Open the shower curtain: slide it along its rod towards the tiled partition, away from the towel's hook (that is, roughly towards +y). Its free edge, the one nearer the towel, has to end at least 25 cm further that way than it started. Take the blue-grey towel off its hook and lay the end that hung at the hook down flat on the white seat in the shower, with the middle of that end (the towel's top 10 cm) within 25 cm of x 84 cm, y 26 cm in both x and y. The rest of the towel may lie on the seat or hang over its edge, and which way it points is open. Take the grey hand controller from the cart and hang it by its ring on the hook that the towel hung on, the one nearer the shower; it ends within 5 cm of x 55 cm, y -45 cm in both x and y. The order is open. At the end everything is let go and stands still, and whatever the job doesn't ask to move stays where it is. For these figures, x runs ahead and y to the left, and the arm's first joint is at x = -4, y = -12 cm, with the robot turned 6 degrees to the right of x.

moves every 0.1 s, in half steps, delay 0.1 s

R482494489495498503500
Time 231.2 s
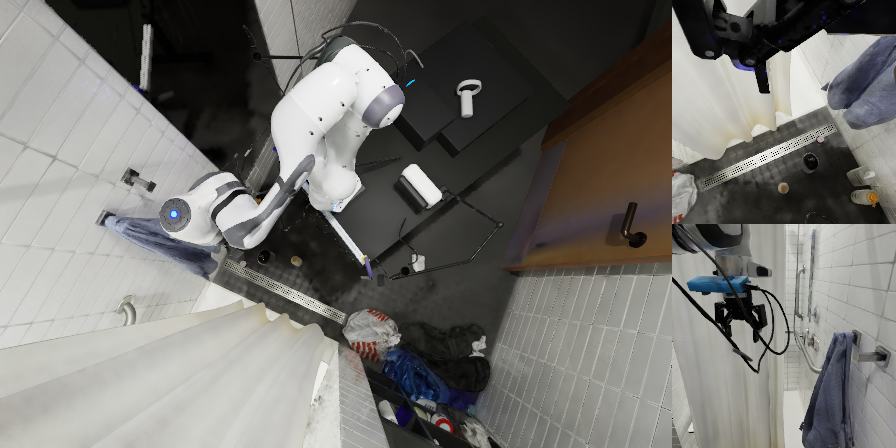C580 R422745282502600501565500424088e514666358

R463486480492494507500
R428472459482490513486
R398460443477484516486
R370448427470480520477
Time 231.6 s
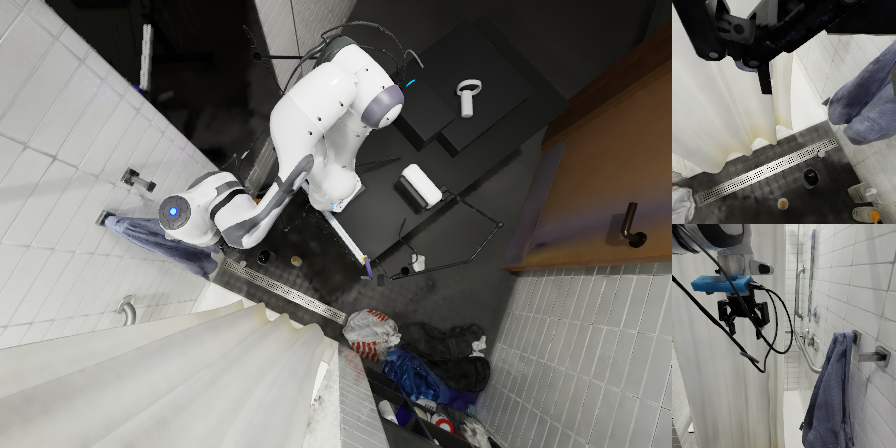C580 R417743279496600496566500425080e513665357

R354444416468478521487
R348442408466476522476
R343442404466476522486
R342440402465476523477
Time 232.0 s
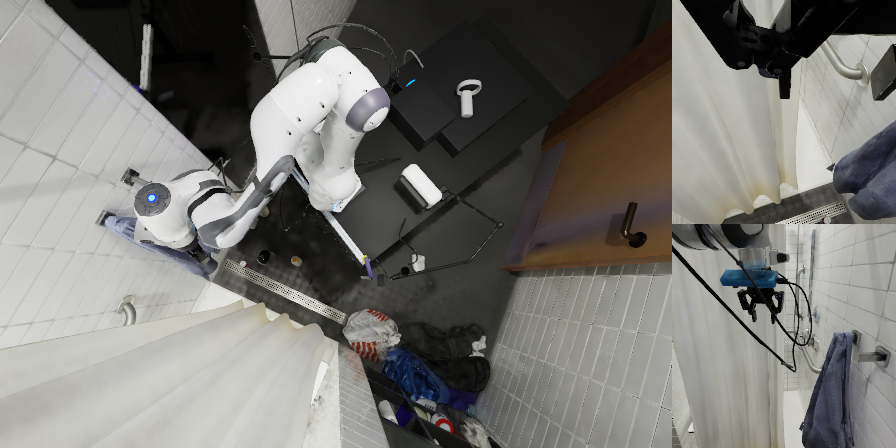C580 R397735269484596478574497432058e505663354

R339440401465476523484
R337440402466476524477
R335438401467474526483
R334438400467474526480
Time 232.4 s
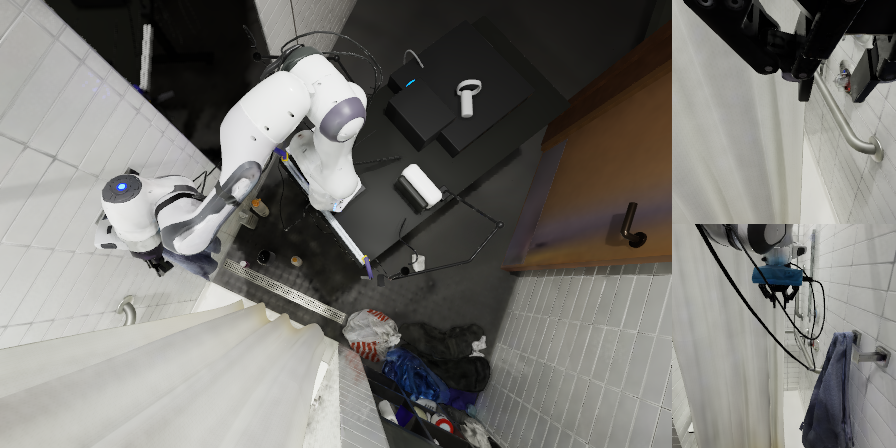C580 R375726256476587458581494442030e492660346

R331438399466476529488
R334442397469476527478
R340446394472478528488
R357454384479478524488
